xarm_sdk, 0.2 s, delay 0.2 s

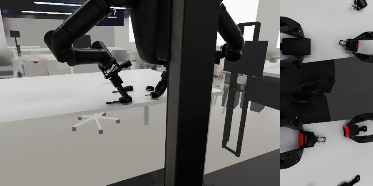R 282 -122 21, 10 49 -87, 98 -21 -1, 51. L 287 82 15, -3 -47 -88, -100 5 0, 50. Camera -782 470 373, 88 -39 -27, -41 -91 0
right.set_servo_cartesian([281.9, -121.7, 20.7, -179.5, -29.8, 77.4])
right.set_gripper_position(465)
left.set_servo_cartesian([286.9, 81.5, 14.8, 179.8, -28.2, -92.7])
left.set_gripper_position(457)

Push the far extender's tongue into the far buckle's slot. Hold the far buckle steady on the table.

right.set_servo_cartesian([281.3, -94.4, 21.9, -179.7, -30.2, 80.8])
right.set_gripper_position(255)
left.set_gripper_position(260)
